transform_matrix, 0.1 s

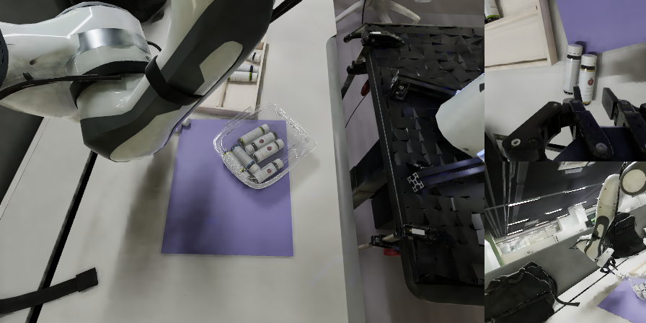R 675 2 69, -14 -45 -88, 25 84 -47, 32. Camera 452 351 566, 3 -45 -89, -100 -7 0
matrix: -0.958 0.249 -0.141 0.675 0.286 0.844 -0.453 0.002 0.006 -0.474 -0.881 0.069; gripper: 0.032

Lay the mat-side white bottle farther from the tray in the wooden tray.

matrix: -0.945 0.284 -0.159 0.673 0.326 0.836 -0.442 -0.010 0.007 -0.470 -0.883 0.048
